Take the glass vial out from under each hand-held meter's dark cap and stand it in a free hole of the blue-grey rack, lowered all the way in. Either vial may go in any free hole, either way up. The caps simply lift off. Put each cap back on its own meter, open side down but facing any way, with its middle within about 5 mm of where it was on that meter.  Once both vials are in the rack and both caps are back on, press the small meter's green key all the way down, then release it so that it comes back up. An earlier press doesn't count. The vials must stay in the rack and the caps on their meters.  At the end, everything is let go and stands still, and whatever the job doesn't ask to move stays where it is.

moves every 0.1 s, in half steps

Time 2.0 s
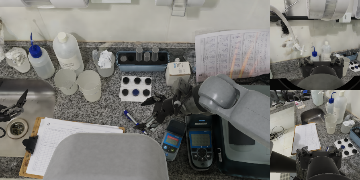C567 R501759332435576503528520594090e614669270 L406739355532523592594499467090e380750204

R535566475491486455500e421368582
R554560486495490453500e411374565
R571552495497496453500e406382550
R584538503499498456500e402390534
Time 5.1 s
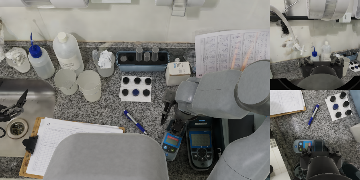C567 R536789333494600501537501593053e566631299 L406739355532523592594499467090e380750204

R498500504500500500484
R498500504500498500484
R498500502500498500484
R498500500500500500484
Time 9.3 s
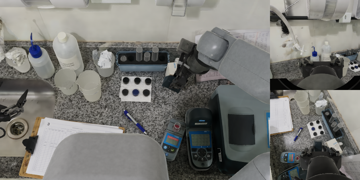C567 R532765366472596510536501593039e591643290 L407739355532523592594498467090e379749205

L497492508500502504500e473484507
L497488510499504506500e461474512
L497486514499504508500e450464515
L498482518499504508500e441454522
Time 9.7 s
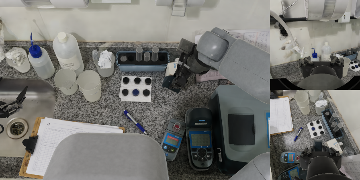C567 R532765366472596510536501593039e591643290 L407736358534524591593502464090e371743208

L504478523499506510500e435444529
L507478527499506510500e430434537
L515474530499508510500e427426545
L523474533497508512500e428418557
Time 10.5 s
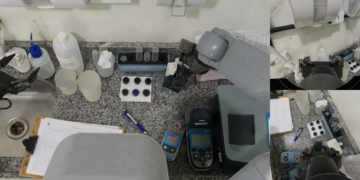C567 R532765366472596510536501593039e591643290 L420726371542533585587512452090e344710234

L583486537493512509500e468398613
L595496532491514509500e483400625
L608502527491516509500e498402631
L619512518489516509500e514410636
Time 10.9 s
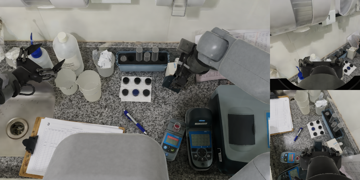C567 R532765366472596510536501593039e591643290 L441725377548541578581514443090e342690260

L626522509487514509500e532414640
L633530498485514508500e548424640
L636538484485514508500e562434637
L638544472485514508500e577444633
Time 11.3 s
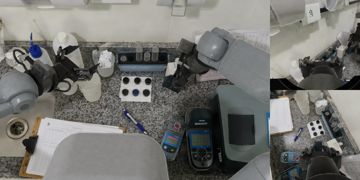C567 R532765366472596510536501593039e591643290 L469731376553552568574511434090e352674288

L637552458483514508500e587456626
L634556448483514510500e598466619
L627558435483514510500e605476608
L620558426483512510500e609486596
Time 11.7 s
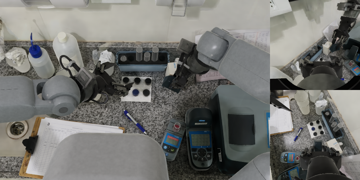C567 R532765366472596510536501593039e591643290 L496743364554564555567507426090e372667312

L609560419483512510500e610494584
L600558412483512510500e609498572
L586554410485510510500e604504559
L576548411487510511500e599508549
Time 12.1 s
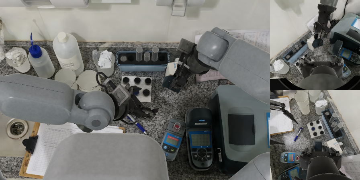C567 R532765366472596510536501593039e591643290 L515755346552574543561503421090e394667326

L563544416487510511500e591510538
L550536425489508509500e579510528
L539528434493506507500e566510521
L530524445493506505500e555508516
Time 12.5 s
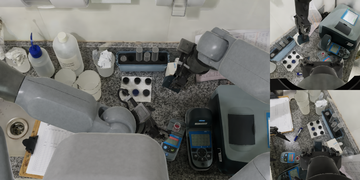C567 R532765366472596510536501593039e591643290 L524762330549580534556501417090e409669332

L522516458493504505500e539506510
L512508479e523506506
L507502493e510504503
hold
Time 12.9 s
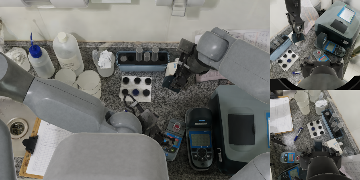C567 R532765366472596510536501593039e591643290 L527764326548581532555501416090e414670333

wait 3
L515524510500500500492
L530548519500500500492
L532560523500500500484
L532558525500500500484e521574514
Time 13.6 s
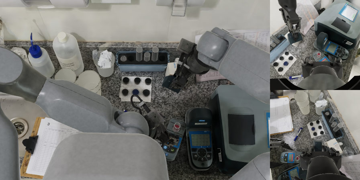C567 R532765366472596510536501593039e591643290 L532773330549581533554501416076e420676335

L532560523500500500484e519584514
L528554519498498500484
L522546516498498500484
L520544516500500500484e512556503
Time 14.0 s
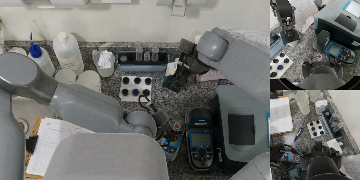C567 R532765366472596510536501593039e591643290 L538783334549581533555501416055e423688337

L511528509500500500484e504546500
L504510502498498500484
L502498504500500500484
L500500502500500500484
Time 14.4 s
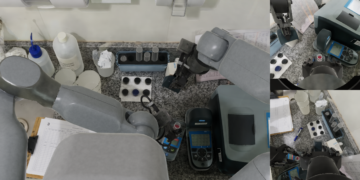C567 R532765366472596510536501593039e591643290 L539785334549581532555500416033e424693337

L500500500500500500484
L500500500500500500484
L500500500500500500484
L500500500500500500485
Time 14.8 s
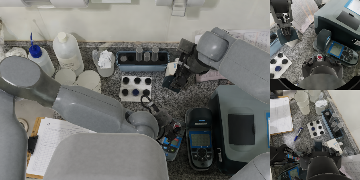C567 R532765366472596510536501593039e591643290 L539785334549581532555500416024e424693337

L500500500500500500492
L500500500500500500492
L500482500500500500492
L500466500
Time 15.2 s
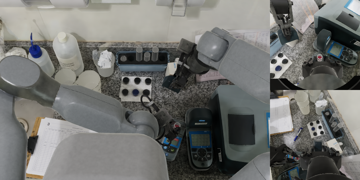C567 R532765366472596510536501593039e591643290 L539783334548581532555500417024e423692337

L502454500
L500454500e486494499
L479430506e460476496
L459408510
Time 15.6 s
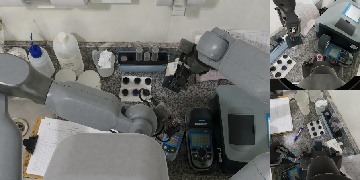C567 R532765366472596510536501593039e591643290 L536772335548582532555500417024e418688336

L450428531504498496490
L451466543507496493490
L447490545505496494490
L465494528e463472488
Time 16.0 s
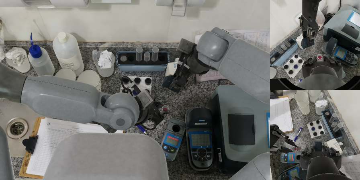C567 R532765366472596510536501593039e591643290 L526764344550578536558501418024e404683333

L467494531504496496490e467468487
L457494544507496495490
L444498552505494494490
L462500532
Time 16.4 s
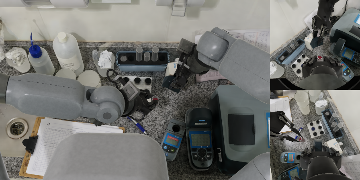C567 R532765366472596510536501593039e591643290 L518763353552575540560501420024e395680329

L465498530502496496490e470480483
L457496542505496494490e462478478
L444496556506494497490
L464498534
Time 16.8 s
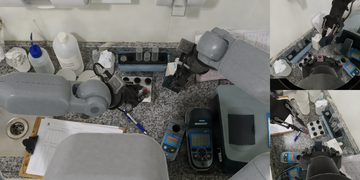C567 R532765366472596510536501593039e591643290 L510763361553572544562501422024e387678325

L466496537502496496490
L457496546505496494490
L444498558505492494490
L464498538502494496490
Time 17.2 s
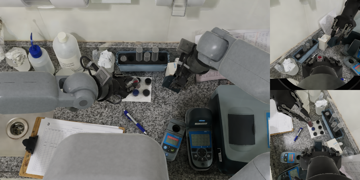C567 R532765366472596510536501593039e591643290 L501762369554569547565501424024e379678321

L464496540504496496490e478490482
L457494546505496494490e472492477
L446496557505492494490
L464496538502494496490
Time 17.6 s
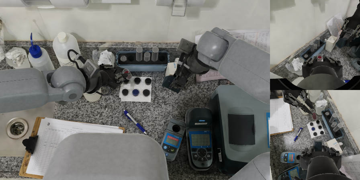C567 R532765366472596510536501593039e591643290 L494761377556566551567501426024e374678317

L471498531502496496490
L473496529
L471500531502496498490
L477498524
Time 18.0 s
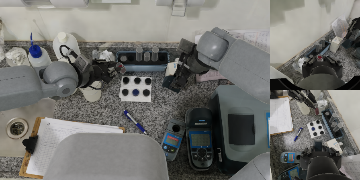C567 R532765366472596510536501593039e591643290 L488760383556564553568501427024e371679314

L482498516502498498490
L484498516
L488500515502498498490
L489500513
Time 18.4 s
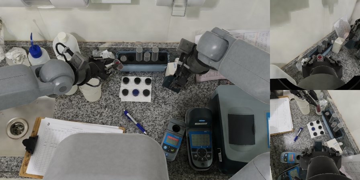C567 R532765366472595510536501593039e591643290 L486760386556563554569501428024e369679313

L487500511
L487500511500498498490
L491498509
L496500504
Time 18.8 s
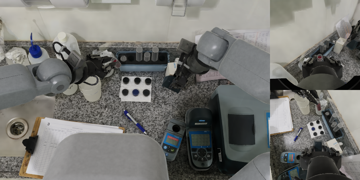C567 R532765366472595510536501593039e591643290 L484760388556562555570500428024e369679312

hold
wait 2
L507504509
L516504518
Re479480504 L522504520
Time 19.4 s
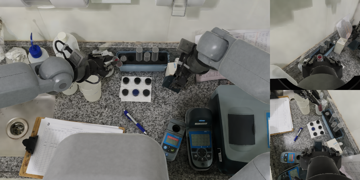C567 R532765366471595510536501593039e591642290 L486761390556562555570501428024e371680314

Re473474505 L524502523
R506500501 L522504522
L522504520
L522504520
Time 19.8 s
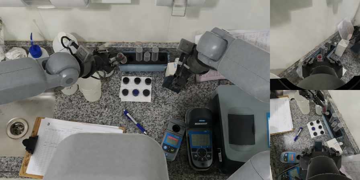C567 R532765366472596510536501593039e588640291 L490762394556562555570501428024e375680318

Re474478503 L520502518
R501506490500500498490e470472503 L516506516
R506510479499500492490 L515508514
R499512470 L515512512
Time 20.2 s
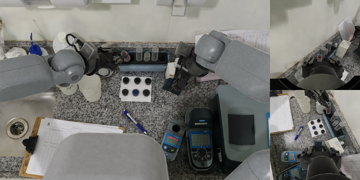C567 R532767364475596510536500593039e584637291 L493764397556562555570501428024e379681321

R499512472498500496490 L515510514
R501512472496500496490e476480501 L515510514
R499512472496500496490e468476503 L515510514
R503512472499500494490 L515510514
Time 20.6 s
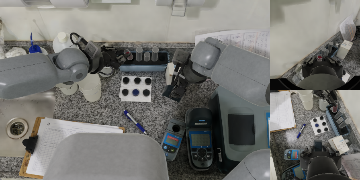C567 R533769358478597508536500593039e581634290 L495766399556562555570500429024e382683323

R502508480 L511506509
R500508480498500498490 L506504505
R500510478496500496490e472480503 L504504500
R499514470e463476504 L502506498
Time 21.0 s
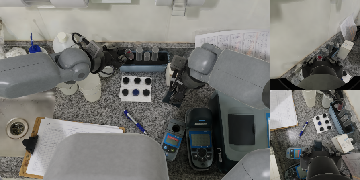C567 R532771354480598507536501593039e579632290 L496767400556562555570500429024e383683324

R503512472499500494490 L502506498
R505512470497500494490 L502506500
R501512472496500496490 L502508500
R503512474498502496490 L502508500
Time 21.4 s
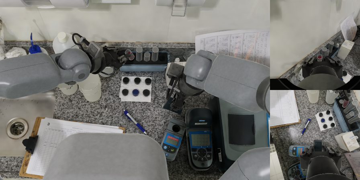C567 R533774348485599505535500594039e575630291 L496768400556562555570500429024e383684324

R502508480e472484503 L500506498
R500508480498500496490e463482504
R506512477499500494490 L500502496
R501514472497500494490 L498502496
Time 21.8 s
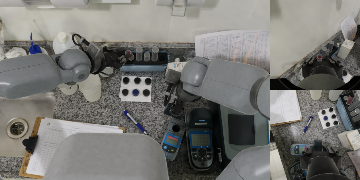C567 R533776344488599504535500594039e571628291 L496769400556562555570501429024e383684324

R501514470496502496490e471488505 L498502496
R499514472498502496490 L500502496
R505514470497500494490 L499502494
R503512472497500494490 L499502494
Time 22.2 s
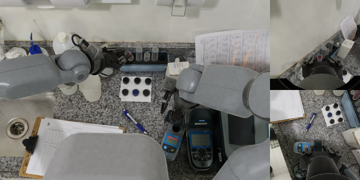C567 R534778338492600503535500594039e568626292 L496769400556562555570500429024e383684324

R502508482
R499516486e479498510 L502502500498500502490
R503524490e482504516 L502504500495500506490
R510530485 L504504504495500506490
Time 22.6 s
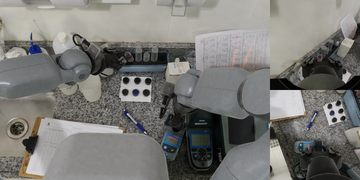C567 R534782336493600503535500594039e565627294 L496770399555564554570500428024e384684324

R507530487498502498490 L503502506495500506490
R507528487 L503500506495500506490
R505520488 L503498506
R503520494 L507502507491500509490
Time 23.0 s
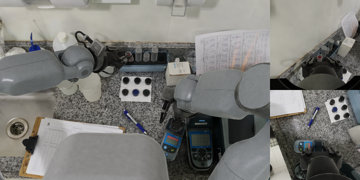C567 R535786334495600502535500594039e565629297 L496771400552569551570501428024e387682326

R504520498 L509506509484500516490
R504516498 L511496513491500511490
R502510500 L507500513491498509490
R502508502 L503510508489498511490e549462513
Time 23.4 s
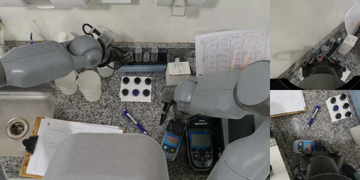C567 R535789334495600502535500594039e565630299 L498773401545577544570500429024e394679329

R500508502 L507506511491500511490e557454514
R500506500 L499504512493500509490
L497506508
L497508506
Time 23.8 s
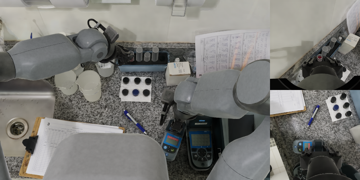C567 R535789334495600502535500594039e565631300 L498774402542581541570500428024e401674331

L500512502e520480502
L500512500e522476502
L498508502
L498508502
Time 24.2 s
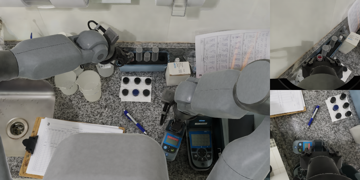C567 R535790334494600502535500594039e565631300 L498776402541581541570500429024e403672331

L502508500
L500510500
L502510500e514492501
L502510500e514490501
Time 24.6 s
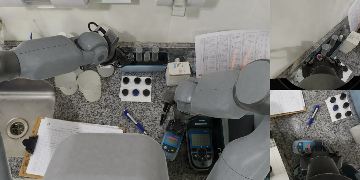C567 R535790334494600502535500593039e565631300 L499779402542581541570500429024e404672331

L500508502
L498506504
L500506500
hold
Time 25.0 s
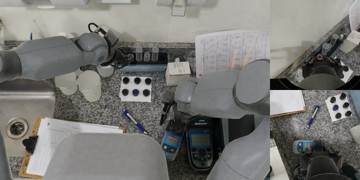C567 R535790334494600502536500593039e565631300 L498780402542581541570500429024e405672331

hold
hold
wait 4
R500500500500500500516 L500500500500500500514
R500500500500500500516 L500500500500500500508
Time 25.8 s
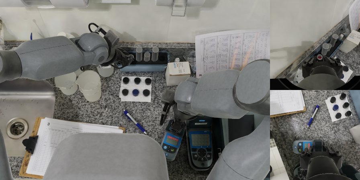C567 R535790334494600502536500593046e565631300 L498780402542581541570500429029e405672331

R500500500500500500513 L500500500500500500506
hold
hold
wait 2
R502488500 L496490496
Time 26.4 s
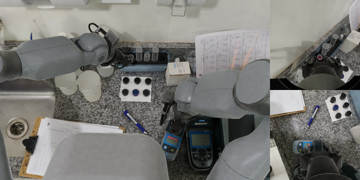C567 R535789334494600502536500593054e565630299 L498780402542581541570500429032e405672331

R502476500 L493482493
R502468502 L491474491
R502466502 L491474487
R502466500 L493474487
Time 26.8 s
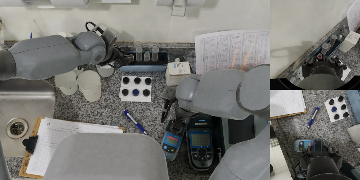C567 R536784334494600502536501593054e565627295 L496775400541581541570500429032e403669330

R502468500 L493474487e495468489
R502480500 L497482492e503472492
R502478500 L495484489502502500538
R500474498 L494484481500500500538
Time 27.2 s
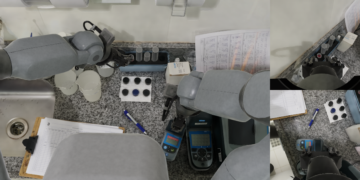C567 R536779334494600502536501593054e565624291 L495772398541581541570501429051e402664328

R502468502 L492478481500500500528
R502468500 L494478481500500500510
R502468500 L494478481e495470487
R502468500 L494478479e499466486
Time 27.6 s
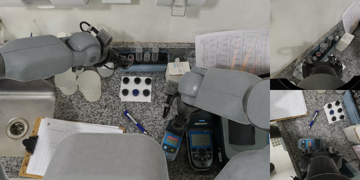C567 R536773334494600502536501593054e565621286 L493767395541581542571501429070e400660326

R502478500 L495486487
R502490500 L501496492
hold
hold
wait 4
